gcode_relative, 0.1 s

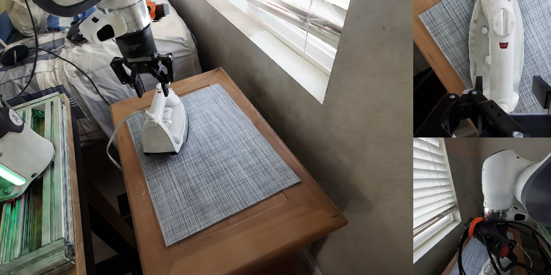R 319 43 160, -1 -1 -100, 88 -48 0, 62. Camera 286 -488 538, 17 65 -74, 91 -40 -13

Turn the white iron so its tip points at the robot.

G91 G1 X0.0 Y0.2 Z0.3 A0.0 B0.0 C0.0 S61.5
